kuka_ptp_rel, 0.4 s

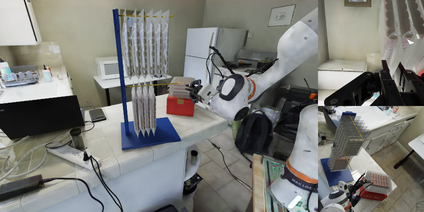R joints 4 -18 -8 -157 -145 122 66, 540 -138 199, 84 -54 2, 2 -1 -100, 16. Camera 264 652 466, 46 -78 -42, -86 -51 0

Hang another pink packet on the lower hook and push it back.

PTP_REL {A1 -0.53, A2 0.12, A3 0.51, A4 0.16, A5 0.05, A6 0.19, A7 0.07}
GRIP(16.4)
